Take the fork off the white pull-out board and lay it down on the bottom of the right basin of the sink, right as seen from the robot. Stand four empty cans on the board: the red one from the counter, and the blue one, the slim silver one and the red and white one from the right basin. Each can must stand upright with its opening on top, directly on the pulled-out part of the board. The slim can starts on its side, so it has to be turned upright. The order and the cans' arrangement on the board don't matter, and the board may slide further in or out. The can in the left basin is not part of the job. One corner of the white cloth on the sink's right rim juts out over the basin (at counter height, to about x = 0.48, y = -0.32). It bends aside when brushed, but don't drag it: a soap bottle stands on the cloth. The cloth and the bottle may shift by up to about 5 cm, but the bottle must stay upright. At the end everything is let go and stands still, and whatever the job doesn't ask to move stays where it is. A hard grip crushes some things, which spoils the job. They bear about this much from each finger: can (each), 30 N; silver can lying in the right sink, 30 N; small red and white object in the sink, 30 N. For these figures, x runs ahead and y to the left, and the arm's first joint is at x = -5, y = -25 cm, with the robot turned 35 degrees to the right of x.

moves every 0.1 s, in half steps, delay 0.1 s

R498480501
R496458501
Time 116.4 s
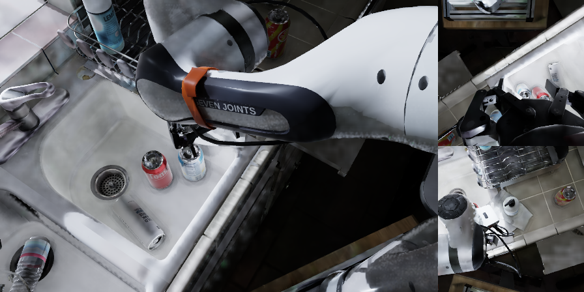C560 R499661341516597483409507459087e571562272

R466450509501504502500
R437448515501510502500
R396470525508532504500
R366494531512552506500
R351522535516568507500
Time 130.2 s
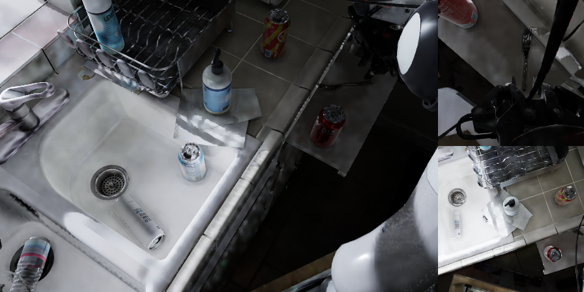C560 R601699421490599497483501599041e579576322

R478498518502496509500
R480490516503498507500
R480488514503498507500
R479490512502498509500
R482492509502498509500
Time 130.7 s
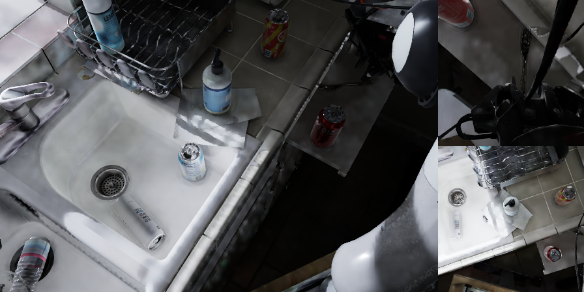C560 R600700423489599498483500599041e579577324

R488494504
R494498499
R496500495
R499500496
hold
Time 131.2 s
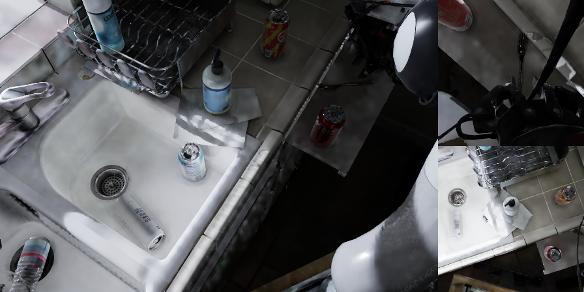C560 R599699423486599498482499598041e579577324

hold
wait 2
R498522501
R498542504
R495562507500502497500
R496576511500504497500
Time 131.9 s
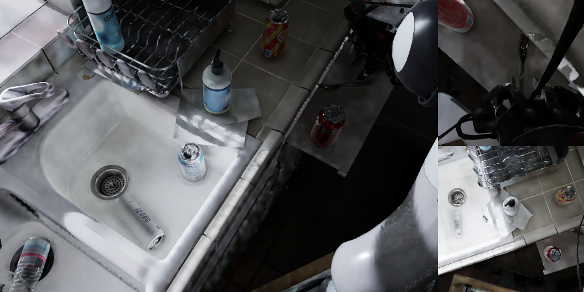C560 R598702423485599497482501598041e579578326

R497572513
R499562511
R500546510
R502532512
R502518512506500498500
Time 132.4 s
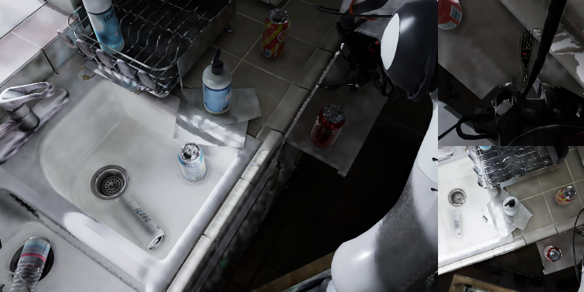C560 R597713423486599495484502599041e579582330

R503510510506500498500
R503504510506500498460
R503502507506500498460
R503502507504500499461
R503502507504500499471
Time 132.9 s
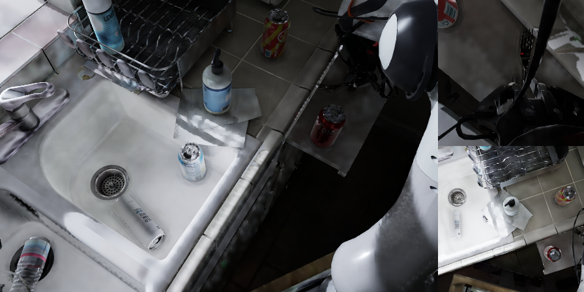C560 R597714423486599496483501599019e579583331

R501502504504500499481
R501502502502500499491
R500502500502502499495
R499502498500502500495
R506496488500502500495
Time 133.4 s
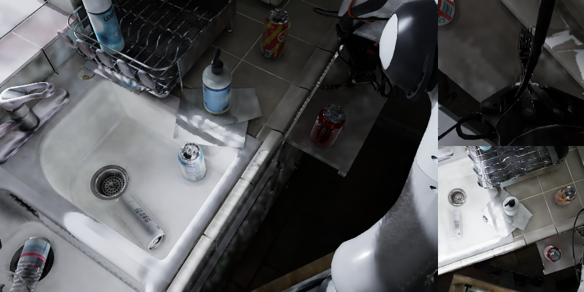C560 R598714424486599498483500599005e579583331

R512490477
R526476469
R537464460
R550448454
R556434452
R540442457
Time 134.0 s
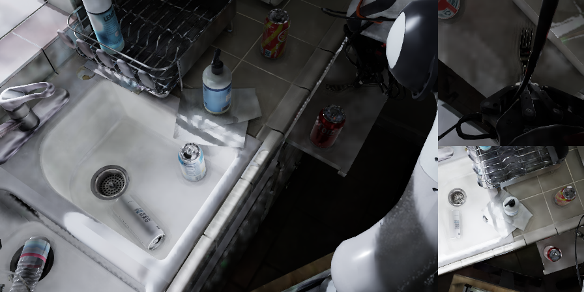C560 R604711422486599500485498599005e580581329

R521454462
R505470468496496498495
R499480473494496499495
R500486477496496498495
R501490486
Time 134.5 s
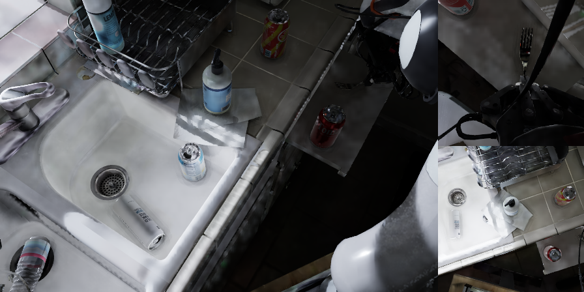C560 R606706418485599499484499599005e581578325

R502494493
hold
hold
hold
hold
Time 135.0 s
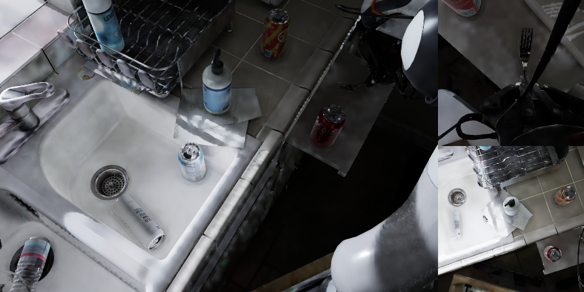C560 R607705416486599498483499599005e581576322

R503502503
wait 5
R496480498
R492456493
R474418475500496500495
R455386454500492500495
R427370428500482500495
R405366405501472502495
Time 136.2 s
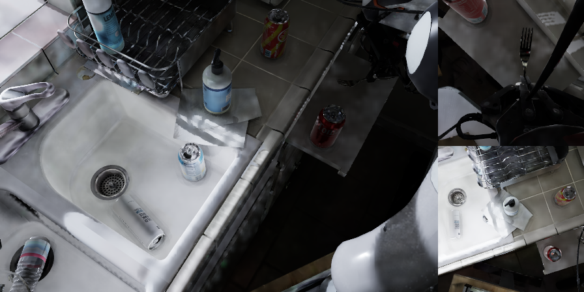C560 R603694414487599497479500598005e580572315

R385382387501460502495
R375398377501450502495
R367420374503440503495
R364436370503434503495
R363450372503430503495
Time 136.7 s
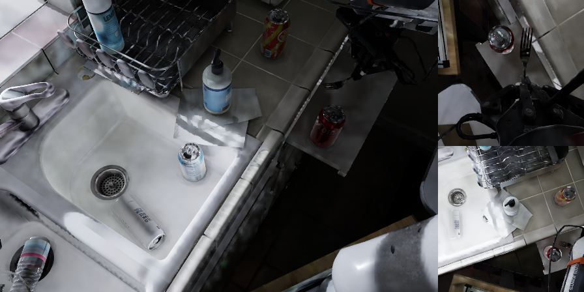C560 R580675396488599492451501587005e578564292

R364458373504428502495
R364466376504428502495
R365472378504426502495
R366478382504426502495
R364482386504426502495
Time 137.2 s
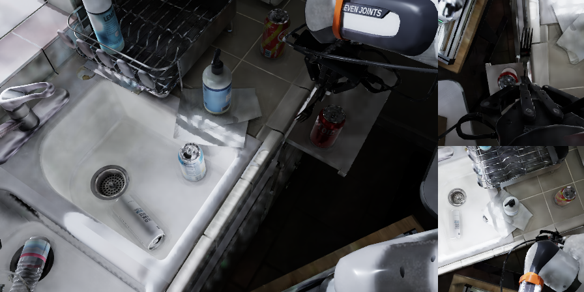C560 R553669374492599487418501558005e578562273

R360488394504428502495
R357492400504428502495
R351498407503428503495
R344504412499428506495
R339514425497430505495
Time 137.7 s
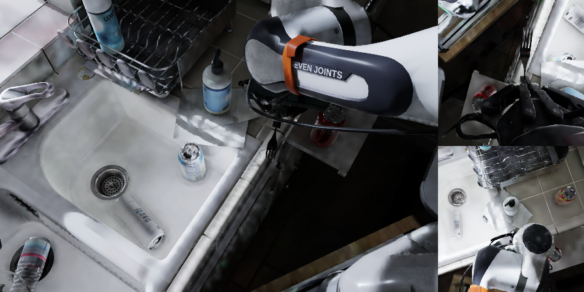C560 R526668356500599488401502516005e579563266

R332522435497430505495
R325536456497430505495
R317548473495428507495
R312562490492428506495
R312574503492428506495
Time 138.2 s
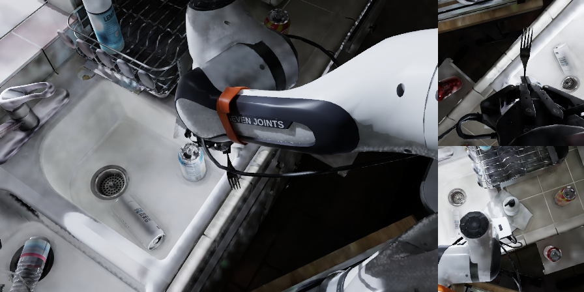C560 R498673344505599489404502472005e572563274

R315590513493434503495
R322602518494438502495
R335622518494446502495
R345636518494454502495
R377652517495468504495
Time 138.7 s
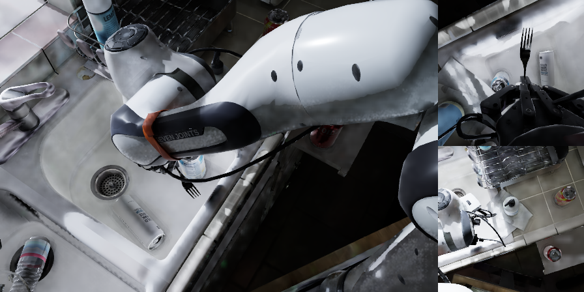C560 R470690344509599490420502440005e554567294

R403662514495478504495
R436658513495486504495
R456648512497492503495
R469636512
R473626511
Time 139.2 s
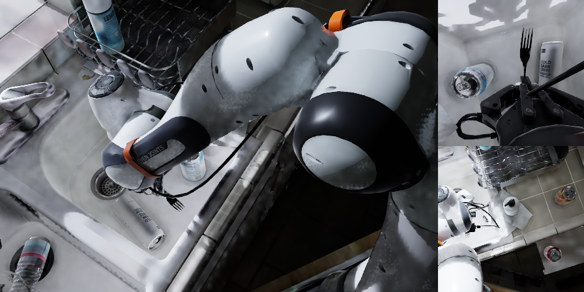C560 R462718345511599489426501432005e538579310

R473606509
R475590507
R475566507
R478550508
R479536509
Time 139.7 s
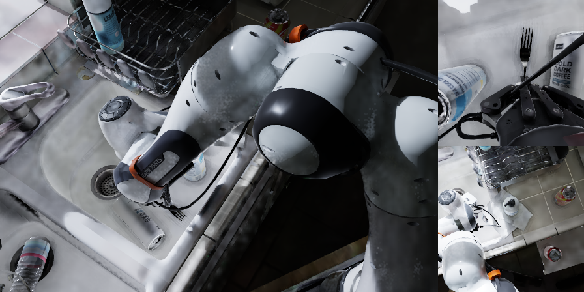C560 R461734345511599489427500432005e531587316

R481528508
R481520508
R482514507
R482510507
R484508505
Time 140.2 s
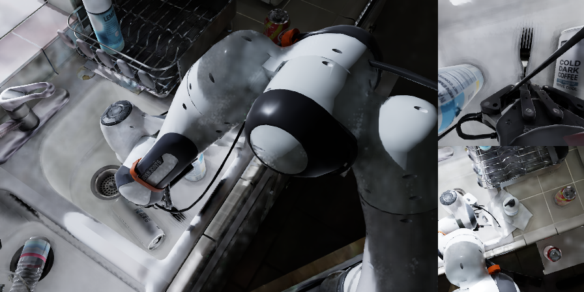C560 R460736345511599489427500432005e530589318

R484506505501502504525
R484506505501502504525
R487506503503502503523
R491506502501502502514
R496504501501500502505
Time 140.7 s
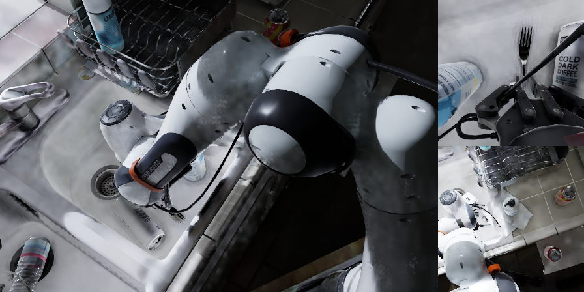C560 R459737346509599489426500433030e529589318

hold
hold
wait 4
R502474499
R502450499
R501426494503508503500
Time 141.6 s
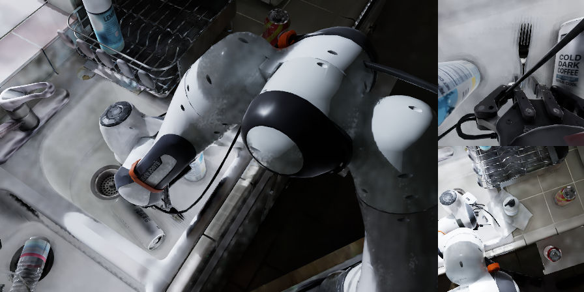C560 R458736346508599490426500433030e530588317

R504408486505516503500
R512400477512536508500
R522400470519552513500
R528406467527566517540
R535414470532572518540
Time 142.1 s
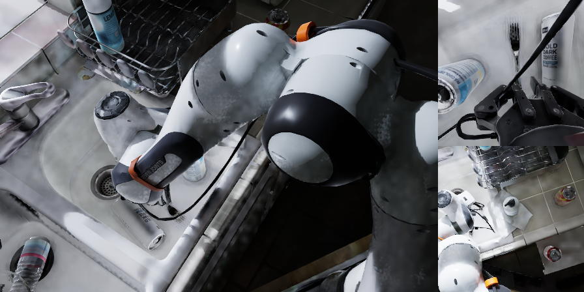C560 R455722347500600499413500450033e534581310

R540422476534570514540
R540428480534568511540
R541434487532564508535
R539442491529558507526
R540448496527554504517
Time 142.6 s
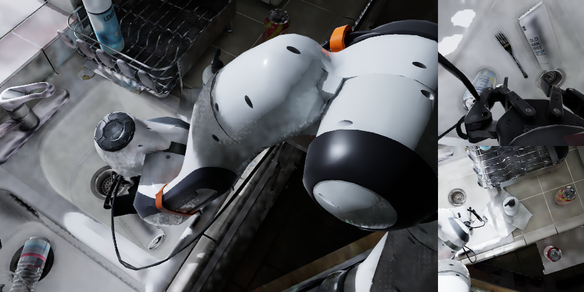C560 R457711345497597523401500489079e540572298

R546454499526552500508
R548456505526552497500
R549458507526552494500
R549460509527550491500
R547462513527550491500
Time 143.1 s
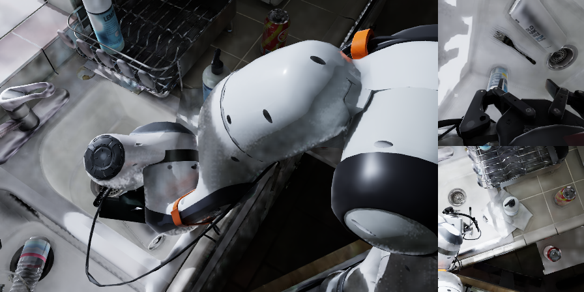C560 R463705346507592538402499521087e543570292

R546464519527550489500
R547468523527550489500
R552480533524548488500
R556492540523544487500
R551516541514532489500
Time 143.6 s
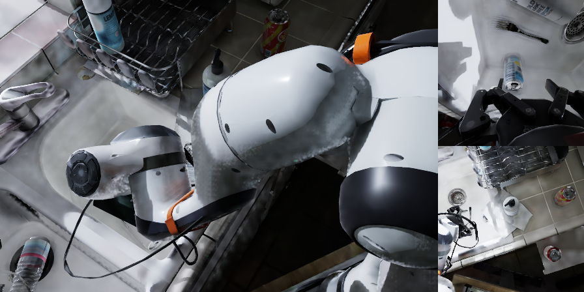C560 R471699351525585547413498549087e543570291

R543538540508520491500
R528536529505510493500
R517526517502506493500
R505514506
R500506503
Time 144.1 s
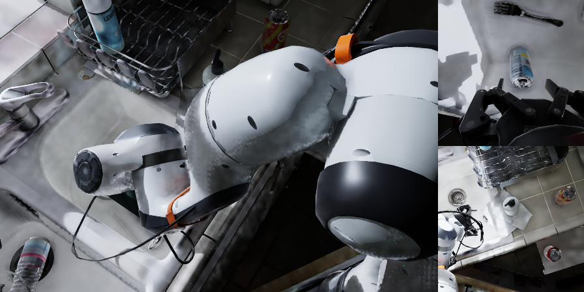C560 R477704356532582548417499556087e540571293

hold
hold
R506502501
R506502501
R504500499
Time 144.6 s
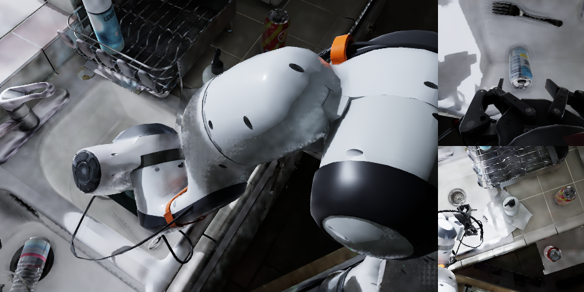C560 R476704356532581548418499557087e539572293

hold
hold
hold
hold
hold
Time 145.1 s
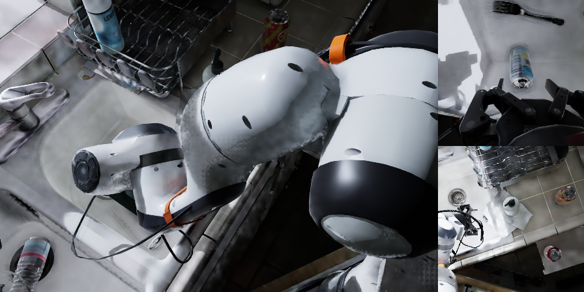C560 R477704356533581548418500557087e538572294

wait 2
R507518512
R513538528
R517556540
R516568549
R513568551
R511564548503496503500
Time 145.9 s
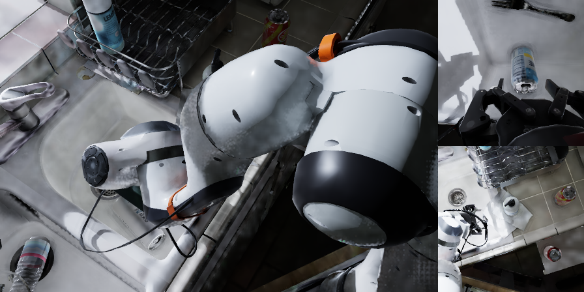C560 R481712361535582546419502558087e536574296

R505550537504496505500
R503540529504496505500
R497524518504496505500
R493512513505496506500
R490504510505498506475
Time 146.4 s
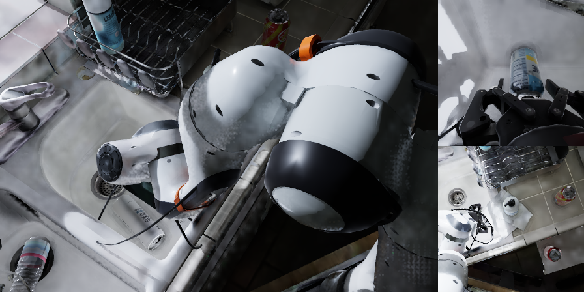C560 R483719365535582546418503557087e532578300

R492502509505498506475
R493502508505498506478
R495502509504498505488
R497502505
R500504503
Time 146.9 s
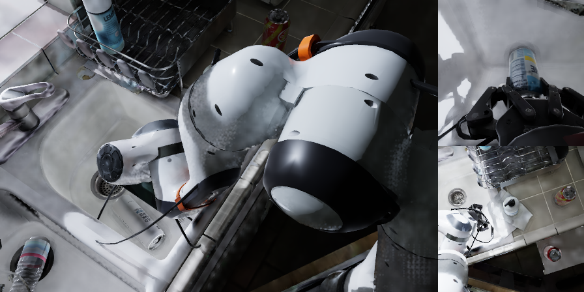C560 R482718366533582547418501557062e532578300

R500492487
R500482472
R487456452
R474432439
R468408428
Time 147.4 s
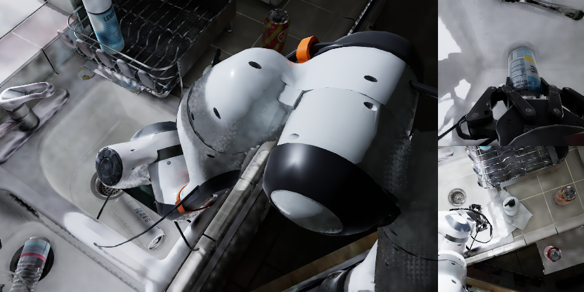C560 R479717363531582549417499556062e533577298

R468396423
R481416441
R496442460
R508468478495502497500
R516484487493502495500
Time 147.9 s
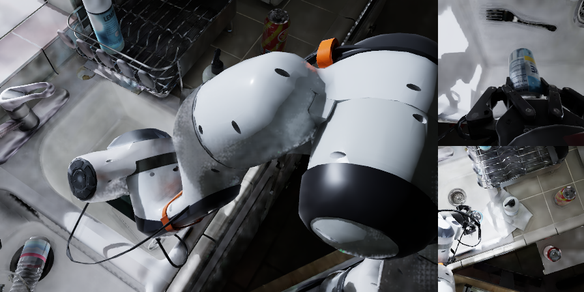C560 R472705355530581550417496556062e537573293

R517488486493502495500
R517488486493502495500
R514488489495502497500
R508488491
R505492493
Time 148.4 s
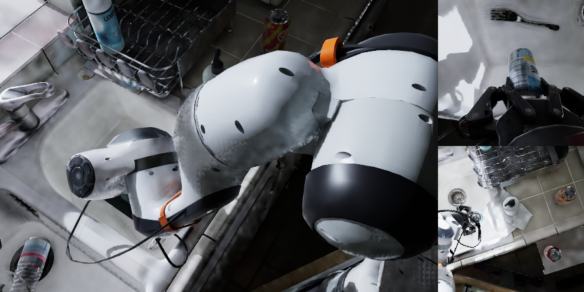C560 R474705354532582548418499557062e538573293

R503496495
hold
hold
hold
hold
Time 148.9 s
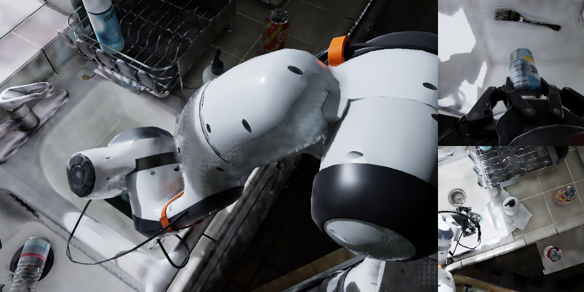C560 R475704353532582547418500557062e540571292

R497502503
R497502503
R497502503
R497502503
R497502503
R497502503
R500474500
R504446499
R520396496500492500500
R535354492500486500500
R556326493500474500500
R577314494498464501500
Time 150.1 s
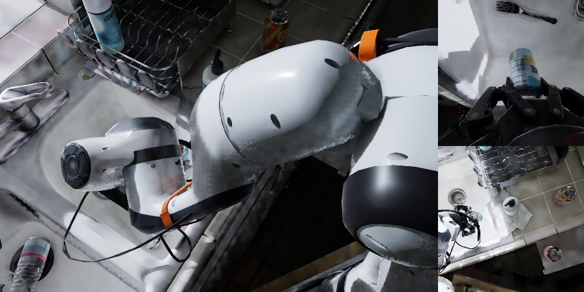C560 R476688355530581550415500552062e551568288

R598320500498450501500
R613328506498440501500
R625340517500432500500
R631352528501426502500
R634366538503424503500
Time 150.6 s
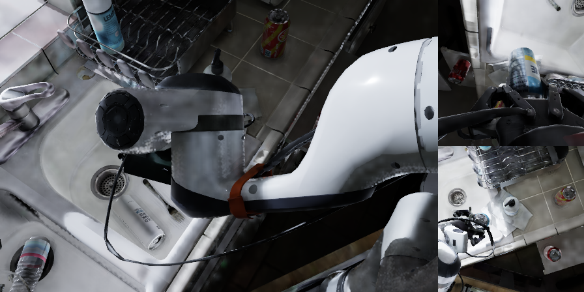C560 R492656358514582555402502521062e585564275

R636376544504422505500
R640392549502420506500
R641404550502420506500
R648428553502418506500
R651446553505418506500
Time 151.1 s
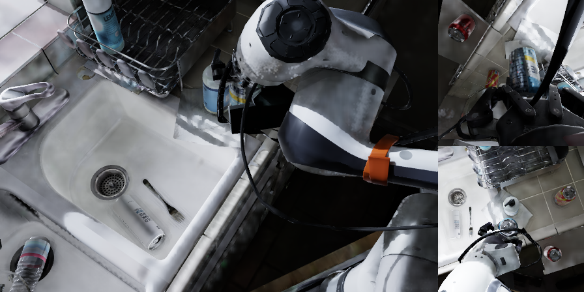C560 R519635370488584553403501476062e621580264

R652478552505420506500
R653502549505422506500
R650534543505422503500
R649556541505422503500
R644576541504424502500
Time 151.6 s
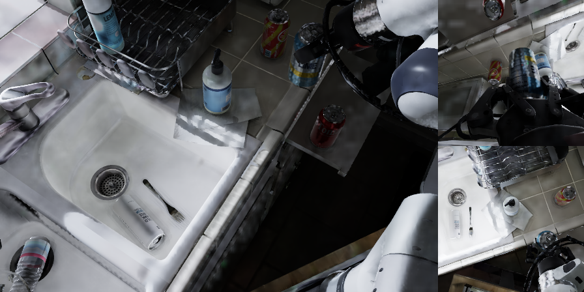C560 R550635380462583541425499434062e643605259

R639590542504428502500
R635600543504438502500
R633606544504446502500
R626608545503460500500e518552516
R622608546503470500500e510528512
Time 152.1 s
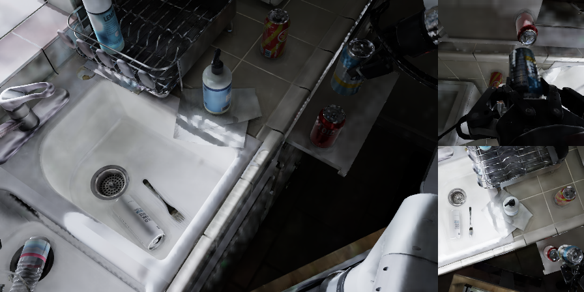C560 R577652386447581525455498411062e652624259

R593602538500482497500
R565594527501492494500
R537606517499496493500
R519620513499498493500e498490504
R509634514501500494500e499490506
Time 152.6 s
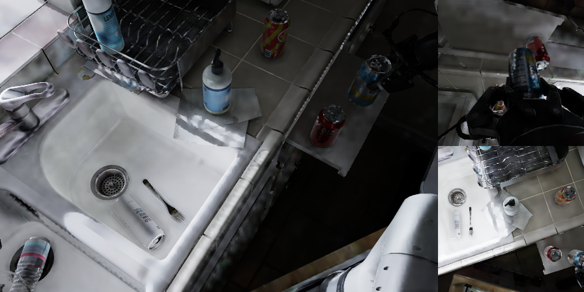C560 R588669390444580521462498407062e653629259

R506642511502502493500
R506626508501502492500
R507608505501502492500
R507580505501500492500
R506564508502500490500
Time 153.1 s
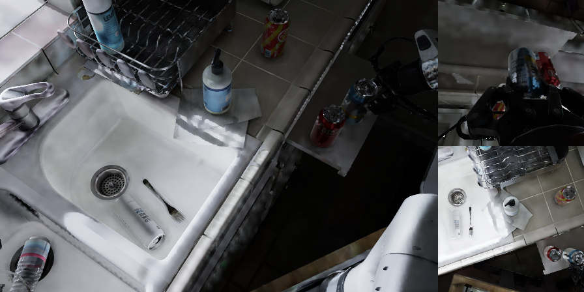C560 R588689390443580521462497407062e653632259

R506550508502500490500e499472514
R505544509501502492500e497470515
R506536508501502492500
R506530508501500492500
R506526508501500492500
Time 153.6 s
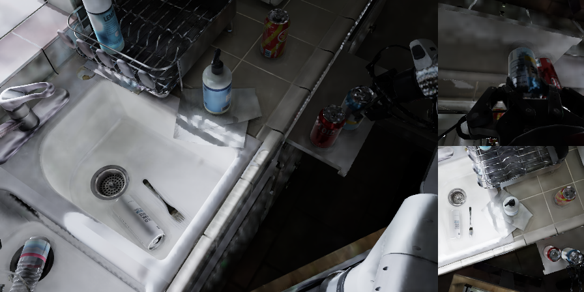C560 R588693390444580521462497408062e653632260

R506524508501500492500
R505522509501500492525
R505522509501500492525
R503518507501500492522
R504514505501500494513
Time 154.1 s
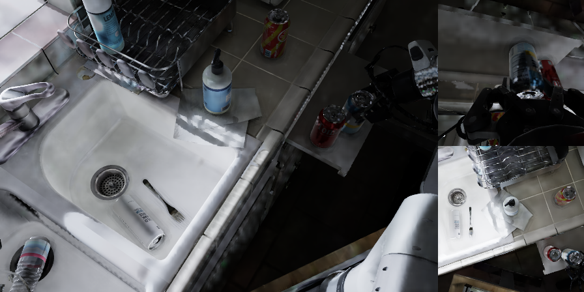C560 R588695391445581522462499407083e653630261

R504508502
R504502499
hold
hold
hold
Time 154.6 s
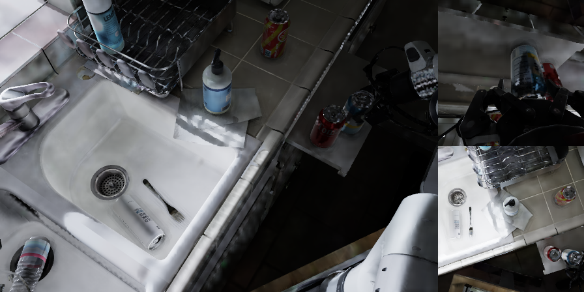C560 R589696391447582521462500407087e653628261

hold
R500464500
R500432500
R499400498
R497384493
R497414490494500502500
R498448488493500503500
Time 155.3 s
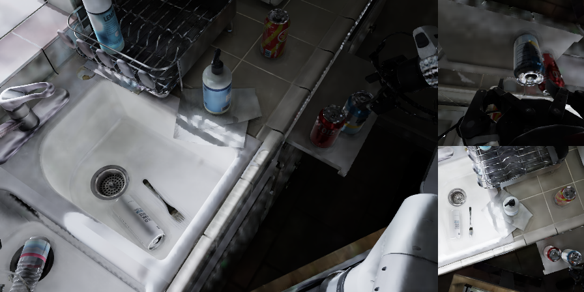C560 R589682392448582524462503408087e652626260

R498478488491500505500
R498492488491500505500
R497492490492500506500
R497492490494500505500
R498492494495500504500
